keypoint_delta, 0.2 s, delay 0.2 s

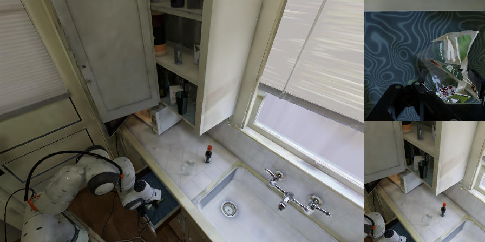R -198 1242 514, 12 99 13, -64 -2 77, 62. Camera 1074, 0 66 75, 100 0 0

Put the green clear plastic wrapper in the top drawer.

R500500500517501480483499520
